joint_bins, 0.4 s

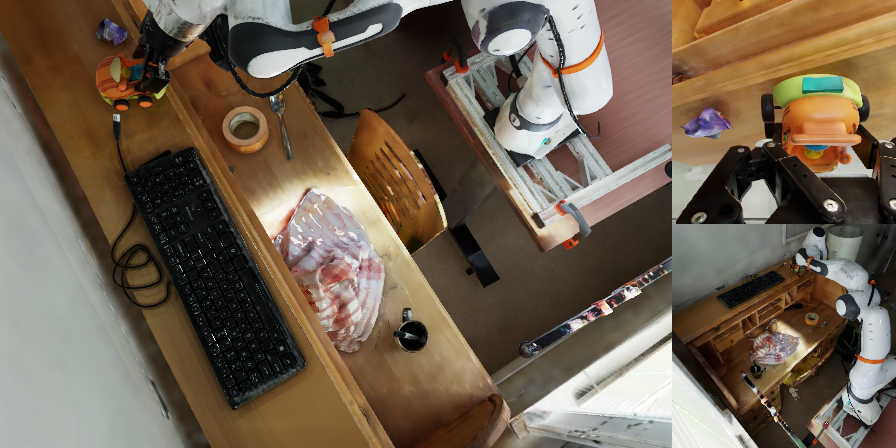R joints -21 31 1 -64 0 133 -1, 804 -301 481, 57 -21 -79, 34 94 -1, 65. Camera 759 337 1335, -15 -25 -96, -88 47 1

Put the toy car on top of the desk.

128 132 128 128 128 132 128 70
